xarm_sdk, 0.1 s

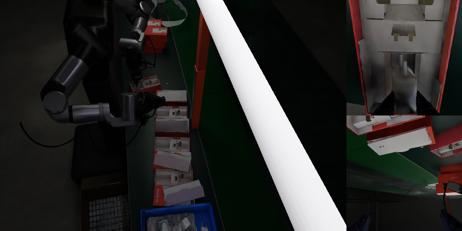R 234 -253 247, 40 68 -62, -87 50 -1, 79. L 139 28 61, 1 -1 -100, 24 -97 1, 25. Camera 181 -1111 1177, 10 61 -78, 99 -16 0
right.set_servo_cartesian([234.0, -252.8, 247.4, -179.5, 52.0, -119.7])
right.set_gripper_position(650)
left.set_servo_cartesian([139.2, 28.3, 60.8, 179.6, -0.2, 13.7])
left.set_gripper_position(203)

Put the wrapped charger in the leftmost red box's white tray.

right.set_servo_cartesian([233.9, -252.8, 247.3, -179.5, 52.1, -119.7])
right.set_gripper_position(657)
left.set_servo_cartesian([137.9, 27.9, 53.3, 179.6, -0.2, 13.2])
left.set_gripper_position(309)
